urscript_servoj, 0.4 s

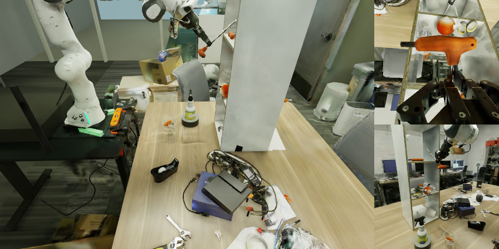R joints 2 -8 -2 -121 14 155 -20, 670 2 613, 67 8 -73, -14 99 -2, 9. Camera 579 -1000 872, -1 80 -59, 100 1 0
servoj([0.0361, -0.1370, -0.0386, -2.1139, 0.2437, 2.7089, -0.3519])
rq_move(227)

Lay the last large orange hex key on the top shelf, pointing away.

servoj([0.0348, 0.0604, -0.0264, -1.7991, 0.1622, 2.6846, -0.1974])
rq_move(255)
